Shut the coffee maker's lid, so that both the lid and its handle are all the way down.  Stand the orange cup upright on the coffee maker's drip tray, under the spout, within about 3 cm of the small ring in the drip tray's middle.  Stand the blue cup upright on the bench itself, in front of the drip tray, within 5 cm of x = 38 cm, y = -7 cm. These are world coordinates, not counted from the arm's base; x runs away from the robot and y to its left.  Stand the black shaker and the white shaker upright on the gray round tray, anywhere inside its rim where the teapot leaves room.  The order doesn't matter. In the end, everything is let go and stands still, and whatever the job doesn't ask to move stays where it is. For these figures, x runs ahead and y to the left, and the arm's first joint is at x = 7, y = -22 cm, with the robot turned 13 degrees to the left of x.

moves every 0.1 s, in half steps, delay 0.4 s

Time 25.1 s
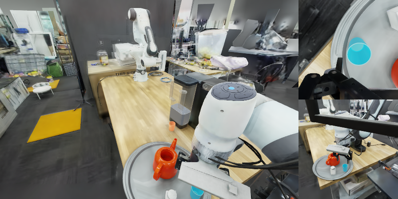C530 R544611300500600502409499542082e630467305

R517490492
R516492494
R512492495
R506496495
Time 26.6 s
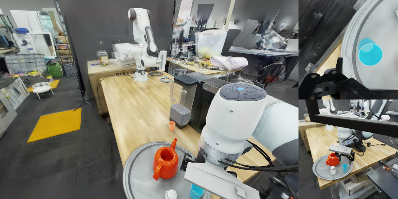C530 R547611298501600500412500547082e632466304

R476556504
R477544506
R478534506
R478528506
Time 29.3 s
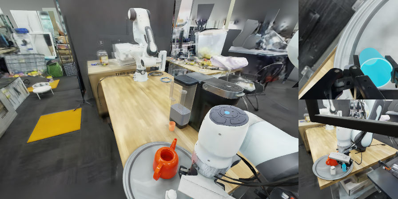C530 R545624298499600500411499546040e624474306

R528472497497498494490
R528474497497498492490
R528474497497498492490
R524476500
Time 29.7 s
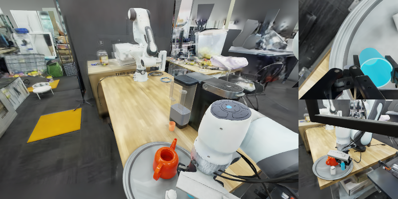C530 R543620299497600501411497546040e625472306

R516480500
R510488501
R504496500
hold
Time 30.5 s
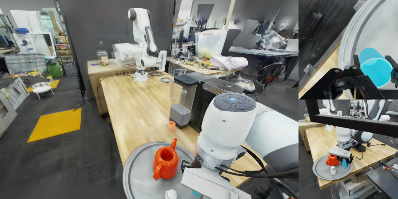C530 R546616298501600500411501546040e628469305

R494504501
R494504501
R494504499
R494504499
R494504499
R494504499
R496504500
R496504500
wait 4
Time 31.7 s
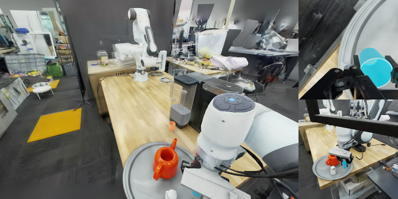C530 R546617298501600499411501546040e628469305

hold
R515498509502494502490
R528498517502490502490
R560496536502480502490
R590492553502474502490
R620486573502464504490
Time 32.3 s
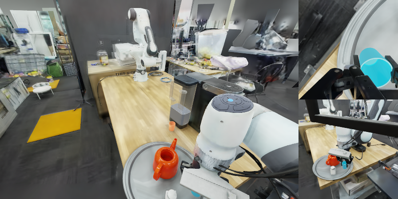C530 R546617298501600499411501546040e628469306

R643480582502458504490
R653476583502454504490
R656474579504452504490
R654474573505452506490
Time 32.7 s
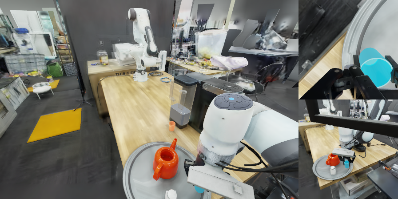C530 R554619305502600498406502535040e632468308

R652476569505454506490
R647478566506454503490
R643482564506456503490
R637484561506456503490
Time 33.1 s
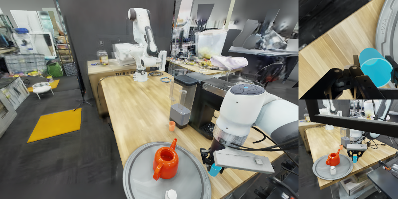C530 R572618317502600497401502516040e641463311

R632488559506458503490
R626492558506458501490
R622496556506460501490
R612504551506462501490
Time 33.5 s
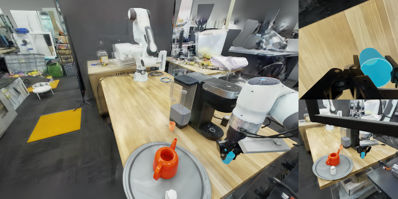C530 R592618329501600497400501494040e652459311

R603510548504466502490
R573518529504474502490
R546526514502482504490
R520530498502488504490
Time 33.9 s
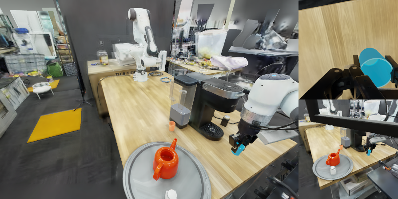C530 R610618339501600497403500475040e660457312

R505532487500492504490
R495528486
R491522491
R489518493
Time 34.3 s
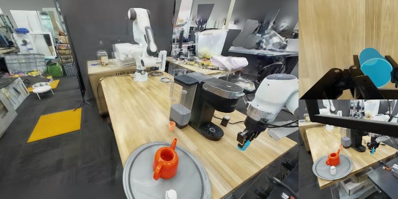C530 R621621346502600499407501463040e664457315

R491514495
R491510495502504504531
R493506493502504504531
R493504493500504504531
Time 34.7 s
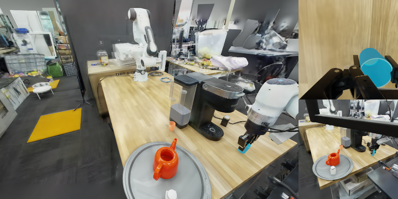C530 R622624345501600499408501460040e662460318

R493504493500504504522
R493502493500504504513
R495502494
R498500496
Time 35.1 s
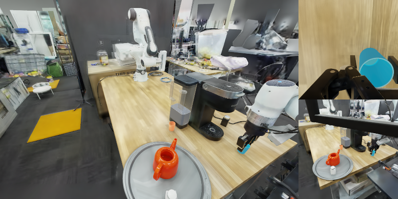C530 R622626345501600499408501460058e661461319

hold
hold
hold
hold
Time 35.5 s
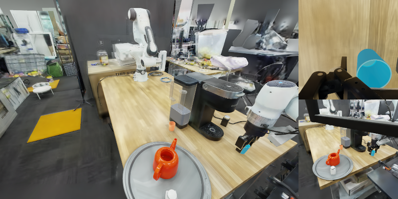C530 R622626345500600499408500461071e660461320

hold
hold
hold
hold
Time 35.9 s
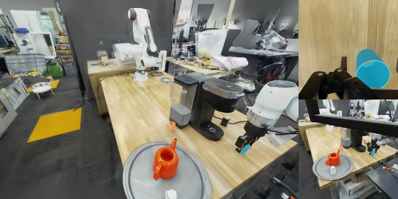C530 R621626345500600499408499462071e661461320

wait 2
R500482500
R502464502
R511426513502496500500
R528396523504492498500
R565390550510484495500
R597398569513478493500e504436341
R618426601517470492500
R619448623518466496500
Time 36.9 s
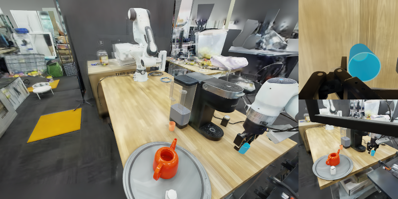C530 R617620346495600498407495462071e664458315

R578464643516462500500
R536476659515462507500
R493492655511464511500
R466510644507466511500
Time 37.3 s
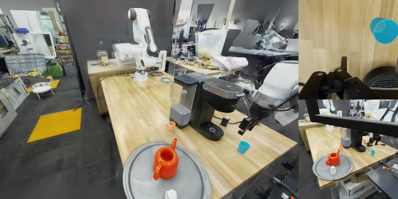C530 R627608359494600506411497454071e669452303

R462532604503474510500
R465548572499480508500
R474544539497486506500
R480530520496492504500
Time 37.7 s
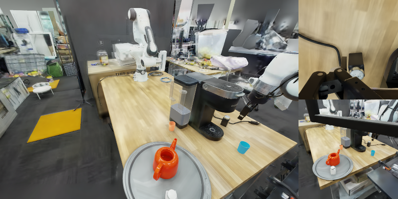C530 R634602382492598515420502440071e673453306

R487516511498494502500
R491508509500494500500
R495504509502494500500
R497504506
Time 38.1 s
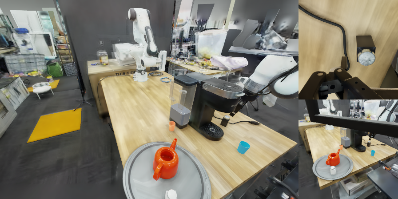C530 R631607392487598515424500435071e677458318

R496504504
R498504504
R498504502
hold
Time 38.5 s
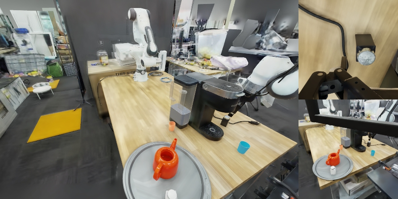C530 R630607393486598515425500434071e677459320

hold
hold
hold
hold
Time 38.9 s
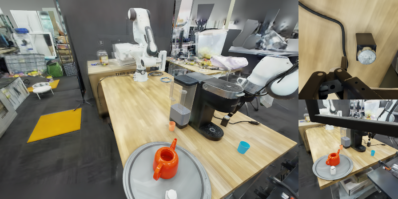C530 R630607393486598515426500433071e677459320

R500512500500498500500
R498528502500496500500
R494552505498494500500
R489574507498494500500
R485576510
R483572512
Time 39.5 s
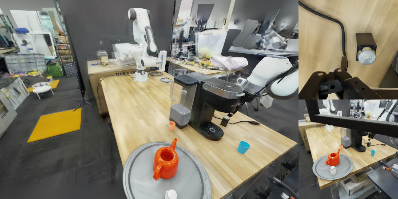C530 R630608393486598515427500432071e677460322

R485558512
R487544513
R489526511500506502500
R491514509500506502500
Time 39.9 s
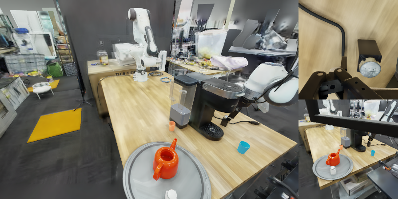C530 R629617394486598514430500428071e675465328

R493506507500506502500
R496500504500506502500
R496498502500506502460
R496496502500506500460
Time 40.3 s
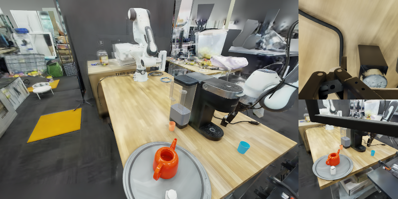C530 R628624395486598513431500428071e672470334

R496496502500506500460
R498498502500506500460
R498498500500504500460
R500498500500502500463
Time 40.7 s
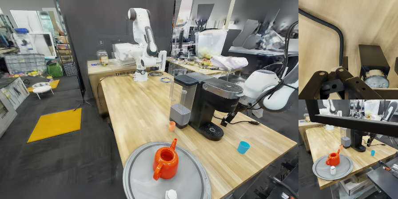C530 R628625395485598513431500428063e672471334

R502500498500502500469
R502500498500500500469
R502500498500500500469
hold
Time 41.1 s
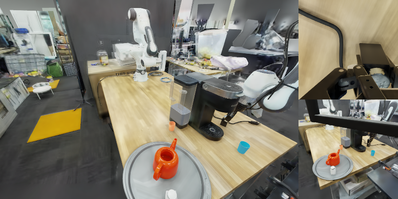C530 R627625395485598514429499429032e672471334

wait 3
R502492498
R502486498
R502470498
R500456498
R502446498
R507444493
R511458489
R513470487496498496490
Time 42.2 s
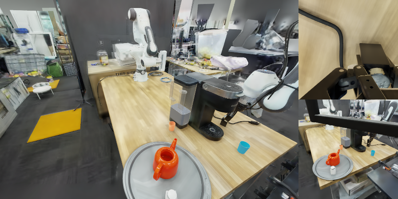C530 R627624396485598514429499430031e672470334

R511482485496498496490
R509486485496498496490
R509488487496498496490
R507488487
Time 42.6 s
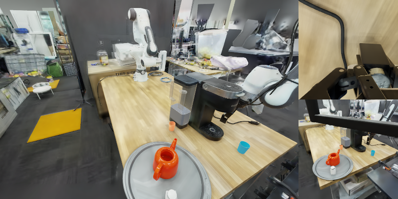C530 R626619397484597516429499430031e674468332

R507488491
R505490493
R504494496
hold
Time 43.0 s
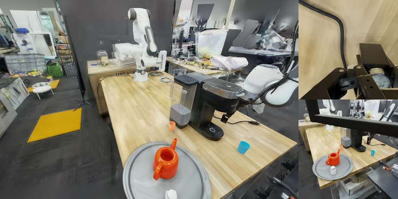C530 R627618396484598515429499430031e675467331

hold
hold
hold
R498502504
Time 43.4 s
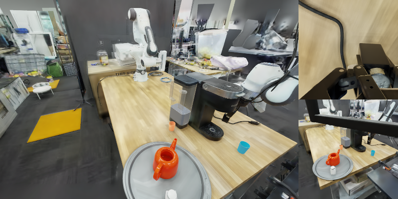C530 R627616395485598514429499429031e675465329

R498502504
R498502504
R498502504
R498502502
R498502502
R498502502
R498502502
R498502502
R498502502
R498502502
R498502502
R500484500
R504468496
R508428483
R517394468
R516370440
R524394433503500490490
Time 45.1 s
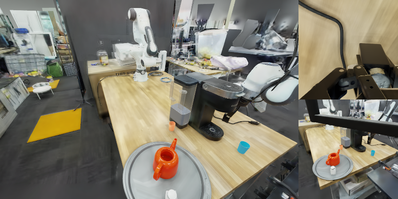C530 R627616395485598514429499430031e676465328

R527408425503500488490
R532434418503502486490
R519442388503504486490e343456288
R510450356502504484490e322476244
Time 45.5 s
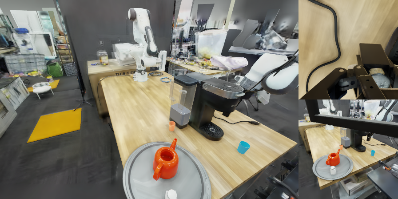C530 R624602394479597513429494430031e680459319

R491470328504506481490e339494234
R472478314510506483490e373510229
R460490319514506483490
R464500339517508484490
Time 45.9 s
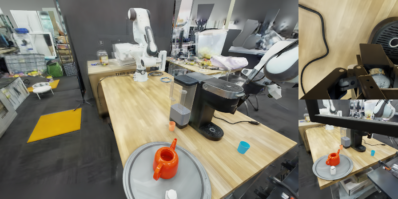C530 R622592383478597511428492431031e671451300

R452514360513512487490
R435524374511516491490
R411528392509516493490
R392532408510516497490
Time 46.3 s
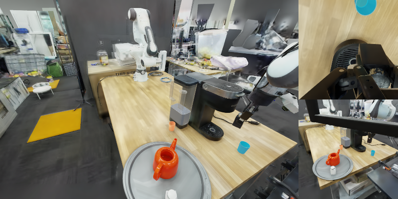C530 R610593351482598510428493431031e655450271

R372532426508516499490
R356532442506516501490
R343530459504516502490
R339530474506516501490
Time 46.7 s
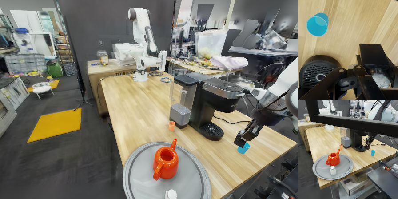C530 R597598330487598512426498432031e650454257

R346538485508514497490
R354550486509514493490
R369564495509514493490
R379576500511514493490
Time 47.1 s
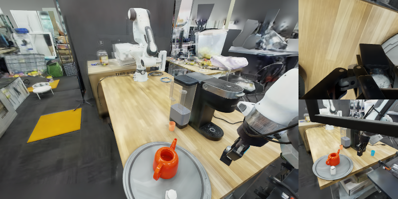C530 R576602318485598512424496435031e642458254

R411586515511512493490
R436592526510512495490
R463584534508510495490
R479572534508510497490
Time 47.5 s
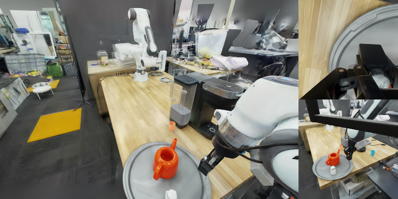C530 R554606311484598511422495437031e630468248

R489550531506508497490
R490532525506506499490
R492520523504504500490
R494516521
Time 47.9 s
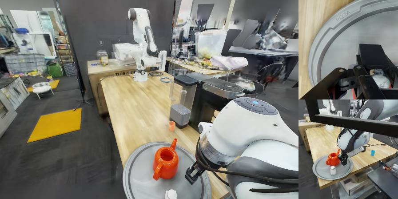C530 R545618310487598513421498439031e620480244

R496512520504504502531
R496508520504504502531
R496506522506502501531
R496504522506502499522
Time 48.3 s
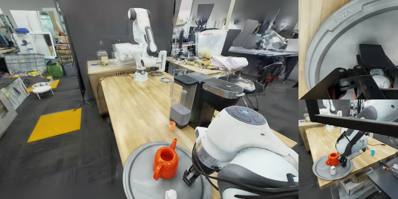C530 R544623311488598514420499440031e616484244

R498504522506502499513
R498504522506502499500
R498504522
R498502518
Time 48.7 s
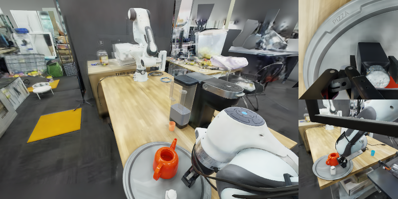C530 R544624311488598514419498441054e616485244

R497500512
R499496506
R498496502
R500494500
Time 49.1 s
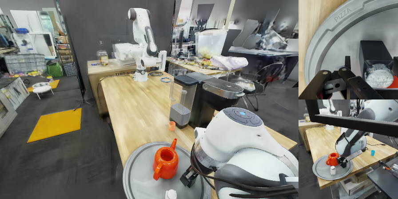C530 R544624312488598515419499441062e615486244

R500496500
R502496498
R502498496
R502498496
